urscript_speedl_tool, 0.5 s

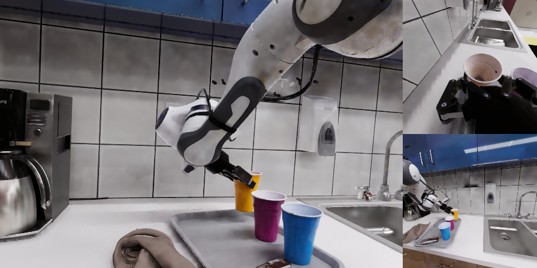R 147 191 860, 73 55 40, 49 -2 -87, 82. Camera 316, 0 5 100, 100 -6 0

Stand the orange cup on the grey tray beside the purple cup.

speedl(in_tool([-0.062, 0.008, -0.020, 0.00, 0.01, -0.01]), a=5)
rq_move(18)
